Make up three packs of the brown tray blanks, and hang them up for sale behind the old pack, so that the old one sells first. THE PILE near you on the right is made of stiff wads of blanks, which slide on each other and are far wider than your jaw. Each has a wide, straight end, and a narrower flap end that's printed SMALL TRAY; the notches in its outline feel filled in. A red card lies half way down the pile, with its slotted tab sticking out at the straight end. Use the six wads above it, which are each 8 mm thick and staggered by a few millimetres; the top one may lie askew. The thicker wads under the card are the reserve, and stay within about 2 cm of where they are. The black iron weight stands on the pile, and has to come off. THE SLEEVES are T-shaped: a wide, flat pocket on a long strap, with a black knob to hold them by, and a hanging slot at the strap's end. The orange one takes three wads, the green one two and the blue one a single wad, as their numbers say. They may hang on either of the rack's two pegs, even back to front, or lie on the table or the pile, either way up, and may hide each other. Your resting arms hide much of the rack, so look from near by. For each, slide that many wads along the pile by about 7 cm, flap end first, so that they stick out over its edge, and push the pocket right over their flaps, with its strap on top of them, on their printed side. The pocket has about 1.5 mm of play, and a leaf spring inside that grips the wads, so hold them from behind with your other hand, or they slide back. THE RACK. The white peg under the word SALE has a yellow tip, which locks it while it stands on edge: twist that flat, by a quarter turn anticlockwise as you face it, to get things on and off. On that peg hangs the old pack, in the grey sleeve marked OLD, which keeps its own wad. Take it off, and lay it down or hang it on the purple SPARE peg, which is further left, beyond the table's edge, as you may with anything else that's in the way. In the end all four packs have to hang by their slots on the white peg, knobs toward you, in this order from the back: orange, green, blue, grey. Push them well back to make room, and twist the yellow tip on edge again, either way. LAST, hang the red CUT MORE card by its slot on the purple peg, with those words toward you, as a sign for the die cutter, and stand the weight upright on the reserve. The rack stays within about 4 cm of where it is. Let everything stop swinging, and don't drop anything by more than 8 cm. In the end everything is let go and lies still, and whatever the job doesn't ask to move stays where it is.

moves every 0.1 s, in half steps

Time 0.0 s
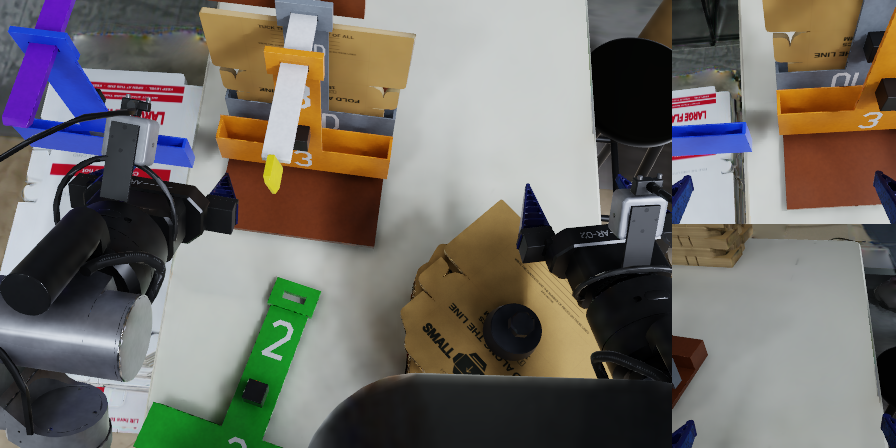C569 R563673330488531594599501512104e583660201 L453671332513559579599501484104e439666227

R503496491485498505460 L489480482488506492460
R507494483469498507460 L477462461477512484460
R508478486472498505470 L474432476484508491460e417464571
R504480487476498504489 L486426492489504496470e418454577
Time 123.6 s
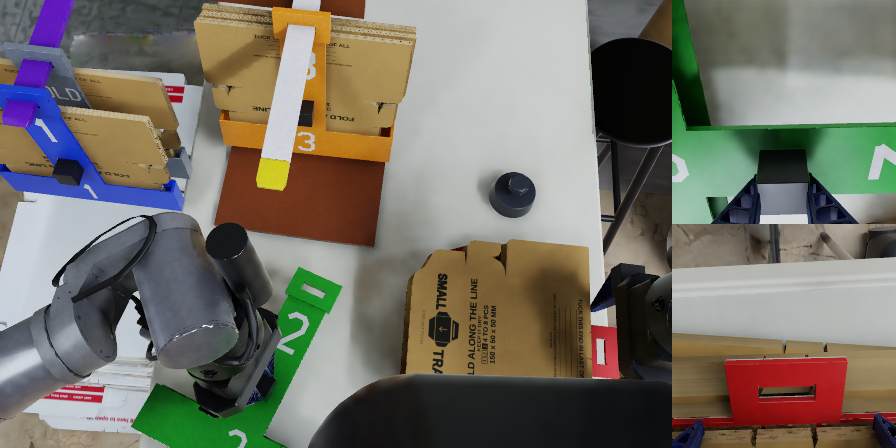C569 R576705288490600500491499400095e625607243 L476706276512598486544507589026e410641256

L541444515507534491490e508456559
L539454516507536493490
L541458513505536493490
L541466513503536495490
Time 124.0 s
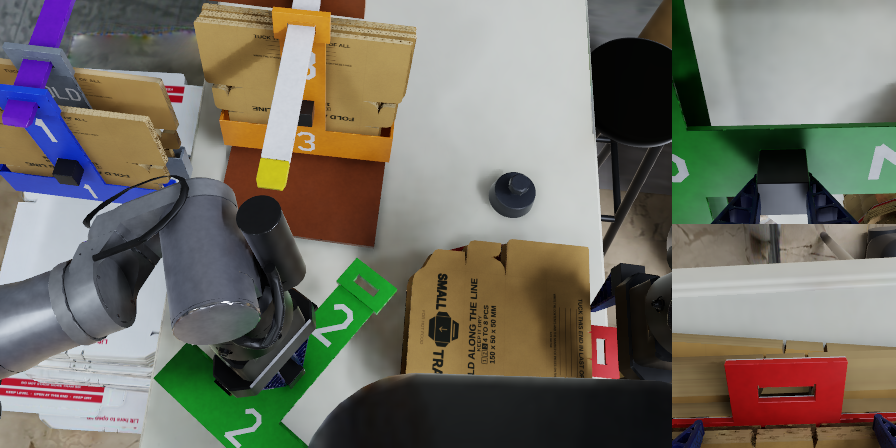C569 R576705288490600500491499400095e625607243 L485696279514598486566501575026e414635266

L543472515505536495490e534464553
L543478515503536495490e536460553
L540482519504536499490
L544488517504534499490
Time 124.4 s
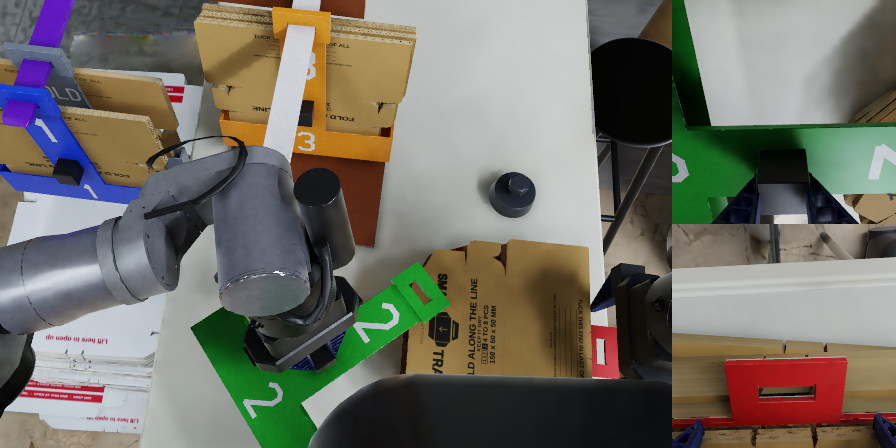C569 R576705288490600500491499400095e625607243 L494692282513598485584497554026e423630276

L543492515504534497490
L543496515504536499490e549468536
L544498517504536499490e553462537
L547500522504536501490
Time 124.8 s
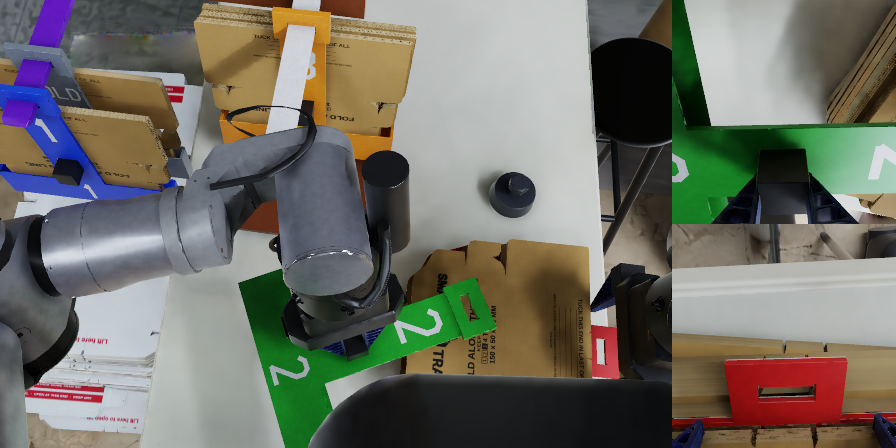C569 R576705288490600500491499400095e625607243 L503691285511598485595494530026e434625282

L548504522502534502490
L550504522502534502490
L553506523503534504490
L553510523503532504490e578472515
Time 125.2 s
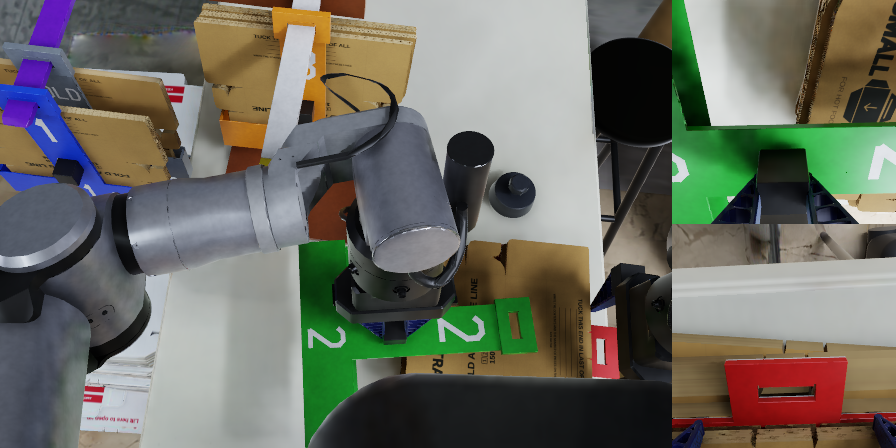C569 R576705288490600500491499400095e625607243 L515692290506599484600495504026e449622286

L544512521503526504490e568472508
L534510520503520504490
L520506509500510502490
L511512504
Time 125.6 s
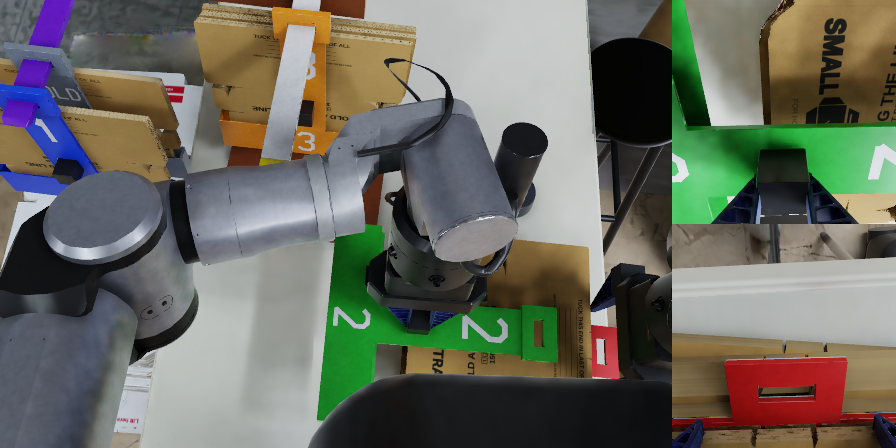C569 R576705288490600500491499400095e625607243 L521694293502599485600496492026e459619286

L510520500
L510520498500502502490e520492501
L508518497e518488501
L506512501
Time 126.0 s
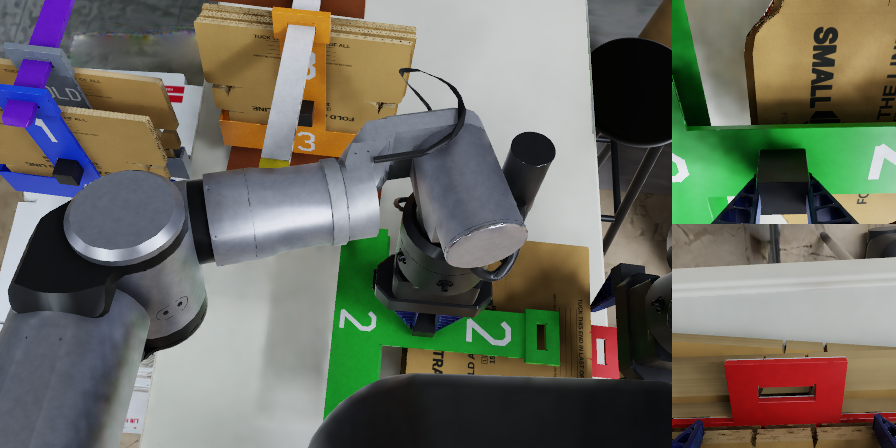C569 R576705288490600500491499400095e625607243 L523697293501599485600497491026e462618286

L504510499500502502490
L504512499
L504512501
L504512499498500502490
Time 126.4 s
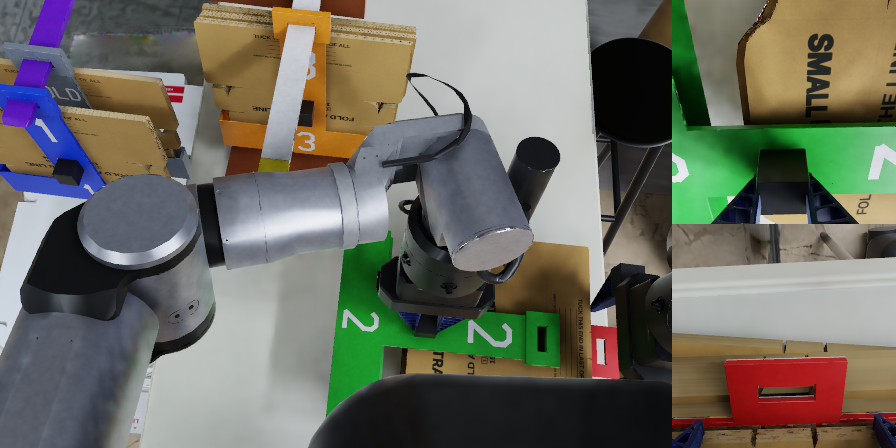C569 R576705288490600500491499400095e625607243 L524699293500599486600498491026e464619286

L502508498
hold
hold
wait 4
R494500501502502500500 L500502502
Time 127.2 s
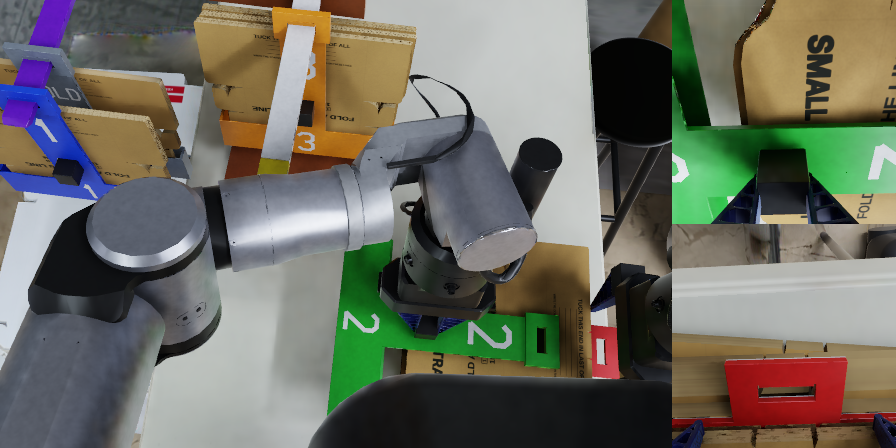C569 R576705288491600501491500400095e625607243 L524700293500599485600499491026e465619285

R490500502 L501502504
R486502500 L501502504502498500490
R486502500500500498500 L501502504
R476500502
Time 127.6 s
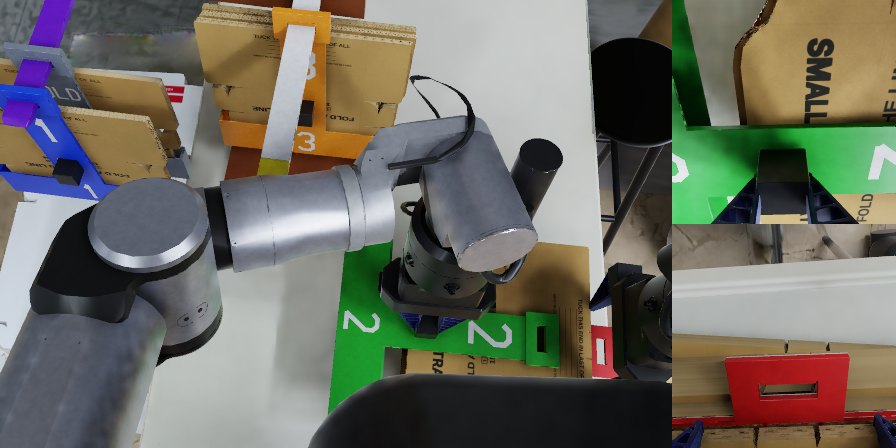C569 R575706288493600501490500401095e625608244 L524700293500599485600499491026e465619285

R466500502
R456498504
R448498503501500508500
R446498503501498508500 Le501488504
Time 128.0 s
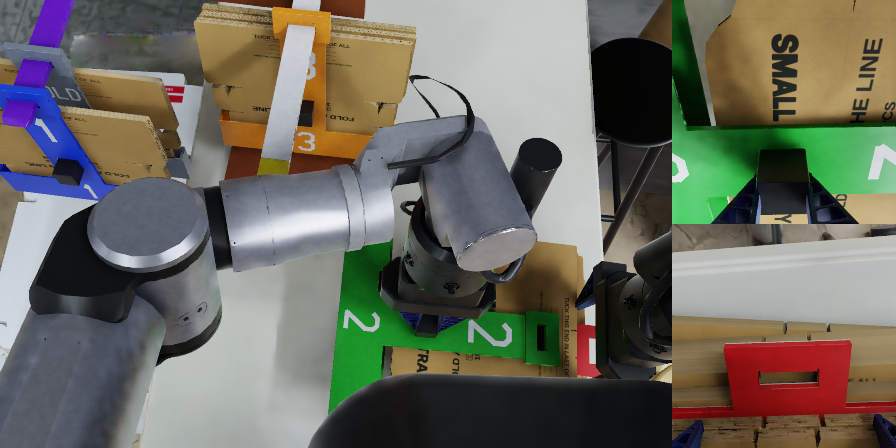C569 R570706288494600501489500401095e623611246 L524701293500599485600499491026e465619285

R458498503 Le501486504
R456498504
R450498503501498506500
R457498499501498508500 L504498499
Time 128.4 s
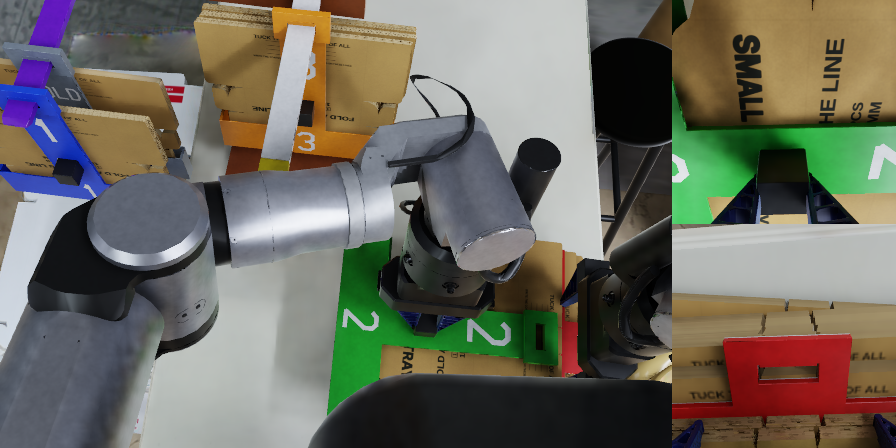C569 R566706289494600501489501401095e621613249 L524701294499599486600499491026e465618286

R467496500501498508500 L506498497
R469496497499498508500 L510496496
R477496498 L511496496499500496490
R478496500 L511496496
